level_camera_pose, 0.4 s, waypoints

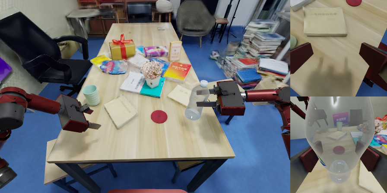R 232 427 421, -93 28 23, 24 0 97, 65. L -238 502 370, 48 82 32, 55 0 -83, 91. Base. Head 0 45. Camera 613, -1 70 71, 100 1 0
R558607355407528523524500597065 L441626343548582532555500417091 B500500500 E500500

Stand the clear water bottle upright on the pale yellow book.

R561605395414529542544500590025
